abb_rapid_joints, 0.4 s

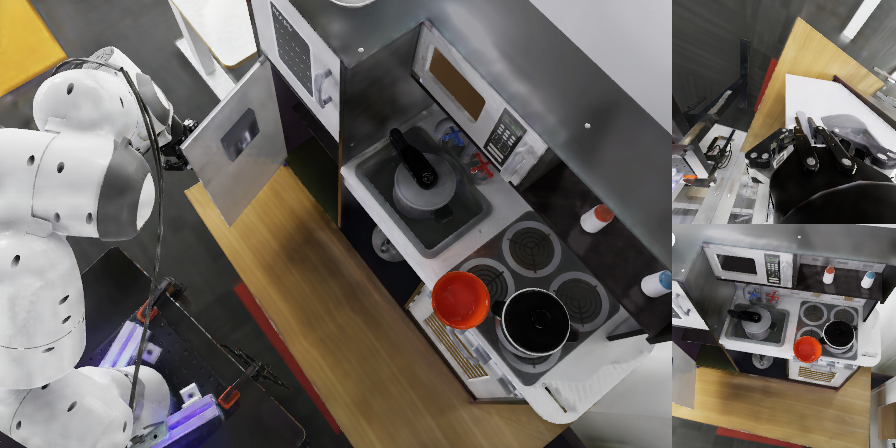R joints 16 36 24 -119 -46 134 148, 439 294 -91, 8 -32 -94, 96 26 -1, 18. Camera 269 -296 1056, 23 21 -95, 67 -74 0
MoveAbsJ [15.5,35.8,23.6,-119.1,-45.9,134.1,147.6], vmax, fine, tool0;
g_MoveTo 17.8;

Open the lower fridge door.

MoveAbsJ [16.9,37.2,24.4,-116.3,-44.8,132.1,148.5], vmax, fine, tool0;
g_MoveTo 0.1;
